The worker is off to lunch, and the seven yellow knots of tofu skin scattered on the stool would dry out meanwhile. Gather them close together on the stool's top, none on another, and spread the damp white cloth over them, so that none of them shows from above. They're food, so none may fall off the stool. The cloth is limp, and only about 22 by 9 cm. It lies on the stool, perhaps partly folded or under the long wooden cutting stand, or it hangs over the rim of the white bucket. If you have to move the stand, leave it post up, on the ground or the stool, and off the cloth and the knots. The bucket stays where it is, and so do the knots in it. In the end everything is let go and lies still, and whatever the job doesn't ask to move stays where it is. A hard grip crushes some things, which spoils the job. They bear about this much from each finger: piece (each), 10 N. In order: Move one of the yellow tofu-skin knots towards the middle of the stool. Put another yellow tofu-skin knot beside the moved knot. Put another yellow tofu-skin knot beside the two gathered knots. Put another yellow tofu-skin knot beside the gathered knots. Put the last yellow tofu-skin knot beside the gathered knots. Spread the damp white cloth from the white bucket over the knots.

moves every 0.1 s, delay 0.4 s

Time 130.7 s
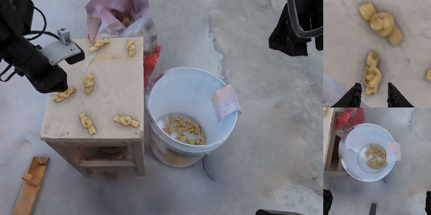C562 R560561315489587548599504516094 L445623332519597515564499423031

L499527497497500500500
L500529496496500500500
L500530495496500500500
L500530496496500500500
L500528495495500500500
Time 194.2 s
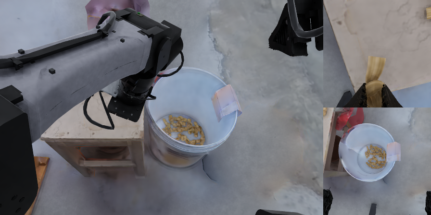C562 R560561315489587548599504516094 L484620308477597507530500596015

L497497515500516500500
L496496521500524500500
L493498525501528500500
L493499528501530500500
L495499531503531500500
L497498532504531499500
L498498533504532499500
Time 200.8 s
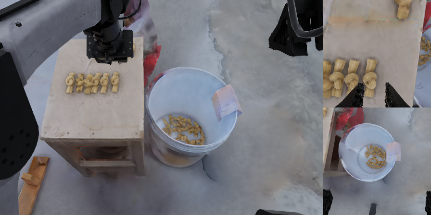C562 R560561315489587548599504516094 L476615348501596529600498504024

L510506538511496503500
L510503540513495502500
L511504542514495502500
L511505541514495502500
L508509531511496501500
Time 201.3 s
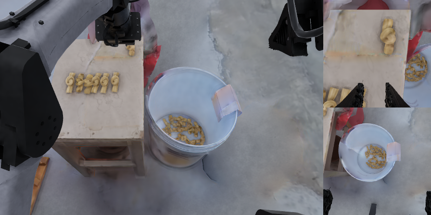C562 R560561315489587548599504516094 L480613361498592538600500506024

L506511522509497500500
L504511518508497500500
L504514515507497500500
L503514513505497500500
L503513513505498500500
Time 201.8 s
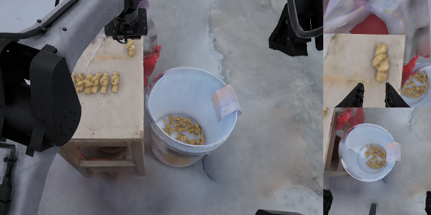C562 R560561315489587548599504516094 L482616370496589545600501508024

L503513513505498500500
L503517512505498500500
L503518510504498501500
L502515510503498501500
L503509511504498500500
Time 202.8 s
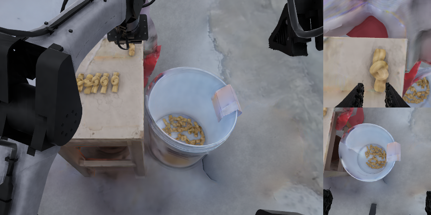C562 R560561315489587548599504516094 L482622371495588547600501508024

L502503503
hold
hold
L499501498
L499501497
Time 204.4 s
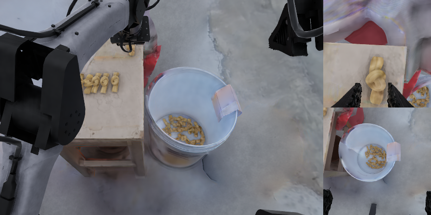C562 R560561315489587548599504516094 L483625373494587550599501511031

L501510503501504500500
L502507503501504500500
L502507503501504499500
L501507503500503499500
L501509502500503500500
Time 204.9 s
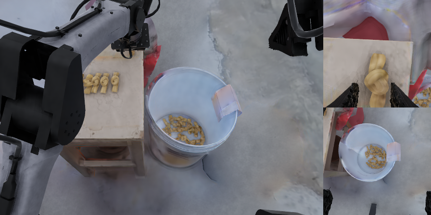C562 R560561315489587548599504516094 L483630373494587550599501510034

L502507502500503500500
L501508501500503500500
L500508501499503500500
L500507500499503500500
L500505501499503500500
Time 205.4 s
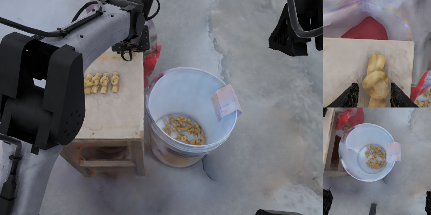C562 R560561315489587548599504516094 L483632373495586551600501510034

L501505501499503500500
L501505500
L502505500
L502505500
L501504499
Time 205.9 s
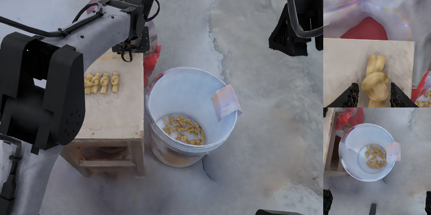C562 R560561315489587548599504516094 L483632374495586551600501509034

L501502500
hold
hold
hold
L500499500500500500495
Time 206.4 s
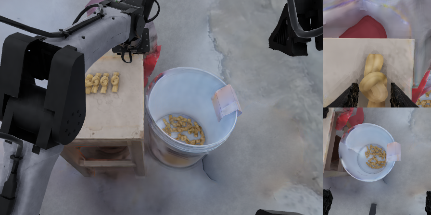C562 R560561315489587548599504516094 L484633374495586551600501507034

L500499500500500500495
L500500500500500500495
L499500500500500500495
L499500500500500500495
L499500500500500500495
L499500500500500500495
L499500500500500500495
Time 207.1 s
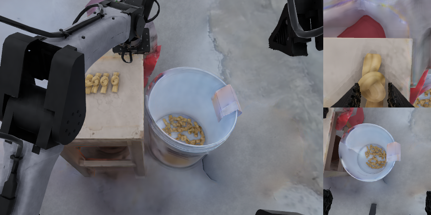C562 R560561315489587548599504516094 L484633374496586550600501506028

L499500500500500500495
L499500500500500500495
L499500500500500500495
hold
hold
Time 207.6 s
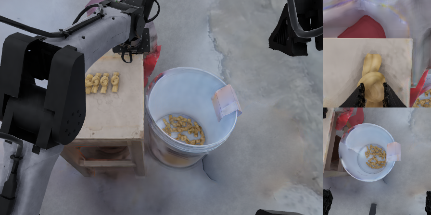C562 R560561315489587548599504516094 L484633374496586550600501506019

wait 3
L499489500
L499478500
L499460500
L499443500
L499450500
L498469496
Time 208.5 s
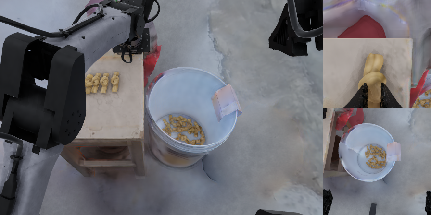C562 R560561315489587548599504516094 L484633373496586550600501506014

L496488491496499501500
L497491492497499501500
L498488496
L499488498
L500488499
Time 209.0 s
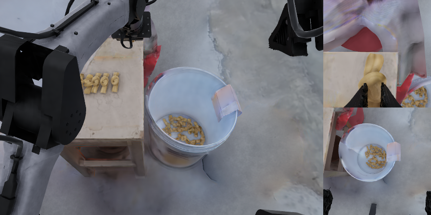C562 R560561315489587548599504516094 L485622375497585552600500506014

L500489500
L500492500
L501494500
L501494500
L501494501
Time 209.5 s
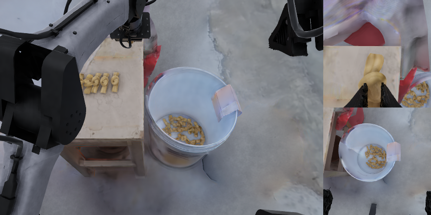C562 R560561315489587548599504516094 L484621374496587550600501506014

L501495501
L501495501
L501495501
L501495501
L501495501
L501495501
L501495501
L501495501
L501496501
L501496501
L501498501
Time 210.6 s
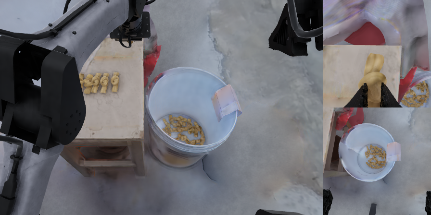C562 R560561315489587548599504516094 L484620373496587549600501507014

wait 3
L500499486
L499497471500501500500
L498497460
L501494461502502499500
L506498463504502499500
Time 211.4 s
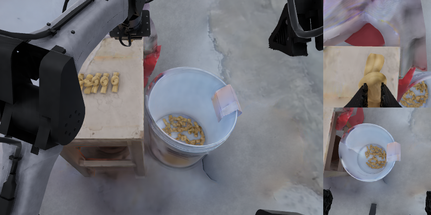C562 R560561315489587548599504516094 L484619373496586550600501507014

L505504463502502500500
L504511462
L501514462
L499516462501501501500
L499524472
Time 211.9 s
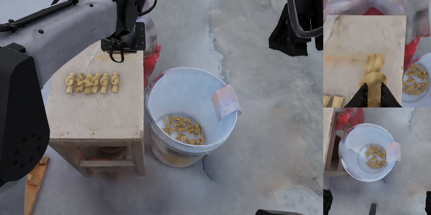C562 R560561315489587548599504516094 L482616357497587549600500505014

L499529484
L499527494
L498528497501499502500
L498526500501499502500
L498529498500499503500
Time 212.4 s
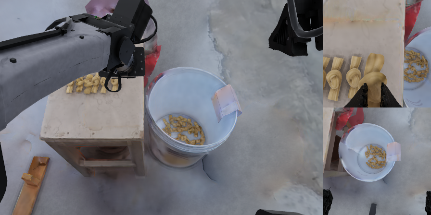C562 R560561315489587548599504516094 L483620341500587549600499502014

L497530497499499504500
L496531496498499504500
L494533495497499505500
L492534494496499505500
L490536493496499505500
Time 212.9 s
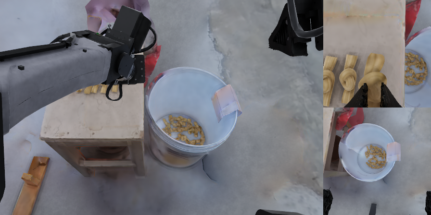C562 R560561315489587548599504516094 L483623341502585553600496503014

L488538493495499505500
L489536493495499506500
L491533493495499506500
L491532493495499506500
L490532492494499506500
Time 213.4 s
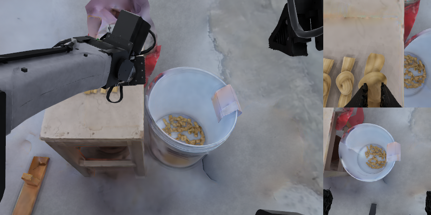C562 R560561315489587548599504516094 L483625341502584554600495502014

L490532492494499506500
L490532492494499506500
L491529492494499505500
L493517495497500504500
L496504500
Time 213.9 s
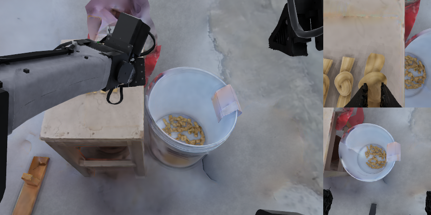C562 R560561315489587548599504516094 L483626342503584555600495503014

L498498502
L499499501
hold
hold
hold
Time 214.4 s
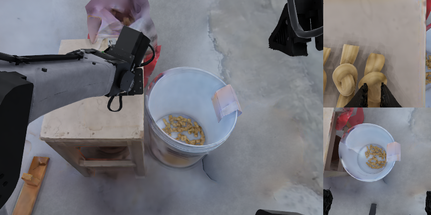C562 R560561315489587548599504516094 L481633339498586551600500504014

R500500500500500500460 L500499500499500500510
R500500500500500500460 L500499500500500500510
R500500500500500500460 L500499500500500500506
R500500500500500500475
R500500500500500500486
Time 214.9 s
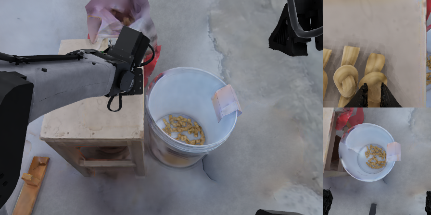C562 R560561315489587548599504516085 L481633340498586551600501503016

hold
hold
hold
hold
R506514501501500502500 L500491500
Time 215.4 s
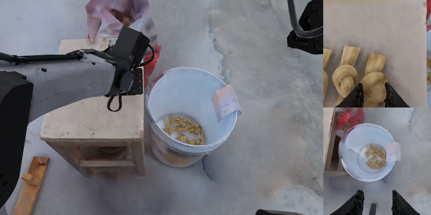C562 R560561315489587548599504516031 L481633340498586551600501503024

R511528502502499503500 L500483500
R515538503504498505500 L500476500
R514535507508496505500 L501462501
R513530511511495505500 L501448503
R512529513512494505500 L502438504502500498500
R513529514512494505500 L495439500
R513530514512493505500 L486447493499500499500
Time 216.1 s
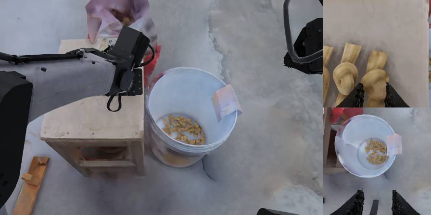C562 R565572314487589544599508513031 L481633339497587549600502503024

R512530514512493505500 L480455487496500499500
R512529513513493505500 L472466484494501499500
R512529513512493505500 L468474482494503498500
R512530513512493505500 L464480479494503497500
R508521513510494503500 L476487481495504497500
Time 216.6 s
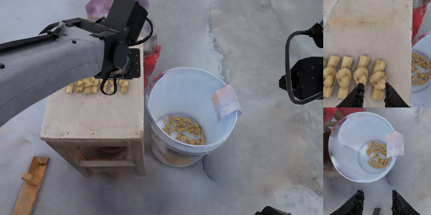C562 R572589314480585548598515514031 L478616340496586551600502504024

R508524512509494504500 L478493477493505497500
R510526511509494504500 L477496476492506497500
R513534509508495505500 L469495474491505497500
R508527507507495504500 L476493478494504497500
R508525508508495504500 L478492478494505496500
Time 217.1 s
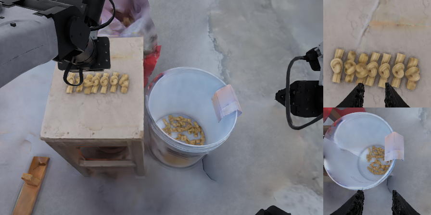C562 R578603316474580554596520518031 L462609337494588547600503507024

R510526509509495504500 L478493476493506496500
R513535508509495506500 L470494474492505496500
R507527505507495505500 L478494478494504496500
R507525506508495504500 L481494477494505496500
R509525508510495504500 L481494476493506496500
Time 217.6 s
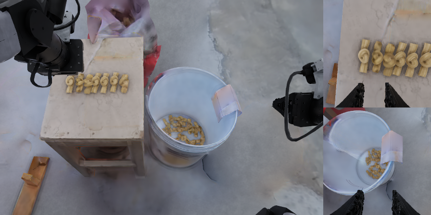C562 R583614317469576557595524520031 L450608333495591541600503506024

R511534506509496506500 L473493474492506495500
R507528503507496505500 L480493478494505496500
R506525505508496504500 L481489481495506495500
R507526507509495504500 L481486483496506495500
R509535506508496506500 L474484482496506495500
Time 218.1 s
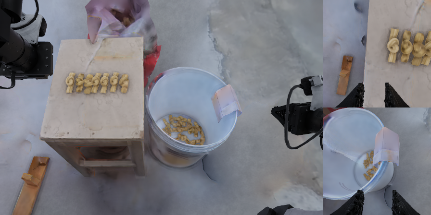C562 R588628318464572559593528523031 L435608327495594534600503506024

R506526504507496505500 L480485487497504496500
R505520509508496503500 L482487487497505495500
R505517515510497502500 L481490486495506495500
R505524516509497503500 L473491483494505494500
R502519512507498503500 L481494487494504495500
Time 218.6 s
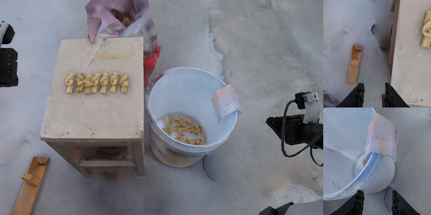C562 R592645318457568560590535524031 L418607320495596526600503506024

R499518515506498502500 L497499491495505494500
R498517517507498501500 L511500495497506494500
R496520517505499502500 L513499498498505494500
R494514513504499503500 L513499500499504494500
R494510513504499503500 L513499500499503494500
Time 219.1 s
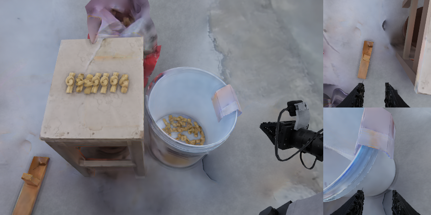C562 R594654320456565562590535528031 L406604316495597522600504505024

R495508513504500502500 L510499501499502495500
R494510511503500503500 L507499501500501497500
R493510509502500504500 L505499501
R493509508501500504500 L503500500
R494508507501500504500
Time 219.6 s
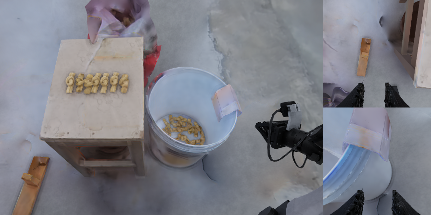C562 R593660324456564563590533529031 L408604316498598521600501502024

R494508508501499503500
R494509507501500503500
R494507505501500503500
R495505503501500503500
R496503502501500503500
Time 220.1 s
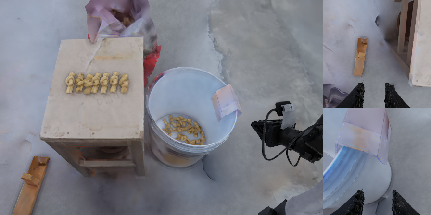C562 R592663326456563564590533529031 L409604316501598521600499501024

R495504501500499503500
R494504500500499504500
R494504499499499504500
R495502500500499503500
R496499501
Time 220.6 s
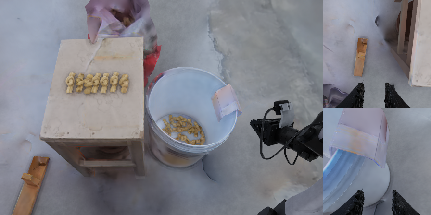C562 R592665328457562565590531530031 L409604316501598521600499501024

R497499501
R498499500
hold
hold
hold
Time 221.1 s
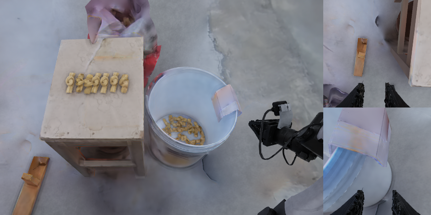C562 R591666328456562565590533530031 L409604316501598521600499501024

hold
R495508508
R490516517500499498500
R487522525501499496500
R491521528502500494500
R501514523503502493500
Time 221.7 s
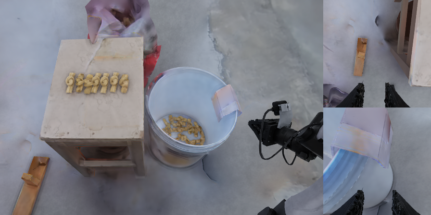C562 R590666328454561565589534530031 L409604316501598521600499501024

R506510521503504493500
R507509519502504493500
R506508515501503494500
R504509514501503495500
R504508512501503495500
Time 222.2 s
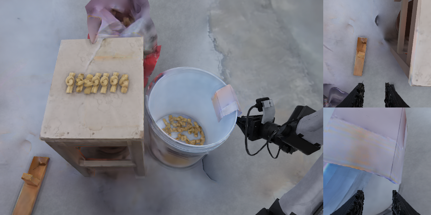C562 R583673335451561562587535534031 L409604316501598521600499501024

R504509512501503495500
R505506509501503495500
R506505509501503495500
R506505509501503496500
R505507510501502496500
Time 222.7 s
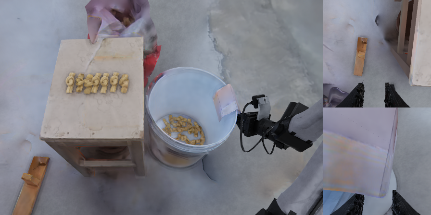C562 R582676339453561563588533534031 L409604316501598521600499501024

R504507510501502496500
R505505508501502495500
R506503506501503495500
R507502505501503495500
R508502505501503495500
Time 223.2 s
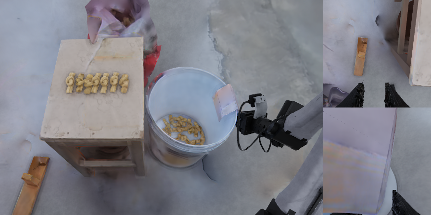C562 R581678341453561563588534533031 L409604316501598521600499501024

R507502504501502496500
R507502503501502496500
R506502503501502496500
R505501502501501497500
R503501501
